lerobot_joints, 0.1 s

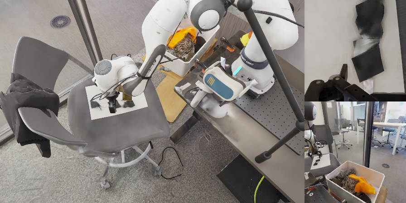R joints 49 62 16 -83 -27 140 25, 621 -329 145, -1 -3 -100, 62 78 -3, 88. Camera 817 200 1218, -30 -34 -89, -76 65 0
{"j1.pos": 48.6, "j2.pos": 61.7, "j3.pos": 16.3, "j4.pos": -82.5, "j5.pos": -26.7, "j6.pos": 140.0, "j7.pos": 25.5, "grip.pos": 100}

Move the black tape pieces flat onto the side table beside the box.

{"j1.pos": 49.3, "j2.pos": 65.3, "j3.pos": 15.9, "j4.pos": -78.0, "j5.pos": -26.9, "j6.pos": 138.9, "j7.pos": 23.8, "grip.pos": 100}
